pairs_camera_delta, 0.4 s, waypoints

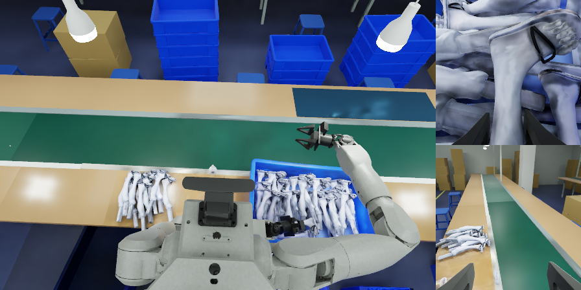R 387 -49 1173, -97 -21 14, 25 -81 52, 61. L 429 424 1320, 81 5 58, 16 94 -30, 29. Camera 1460, 0 -54 -84

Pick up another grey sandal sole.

R: position x=+0 y=+0 z=+0 grip=+1 | L: position x=+0 y=+1 z=+1 rotation rx=+0.0 ry=-0.2 rz=+0.1 grip=+47
